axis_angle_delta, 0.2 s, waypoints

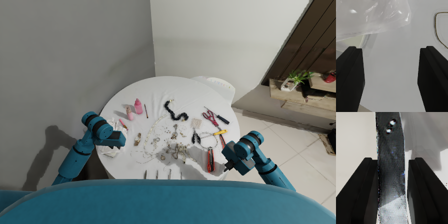R 344 -331 52, 0 0 -100, 84 54 0, 15. L 419 281 117, 14 -1 -99, -4 -100 0, 30. Base. Head 0 50. Camera 60 1 833, 64 0 -76, 1 -100 1

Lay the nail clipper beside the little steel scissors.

right position: -0.4 1.5 0.0; rotation: -0.02 -0.02 1.00 4.3; gripper: 0.9
left position: 0.0 0.0 0.0; gripper: 3.0
base: 0.0 0.0 0.0
head: 0.0 -0.2
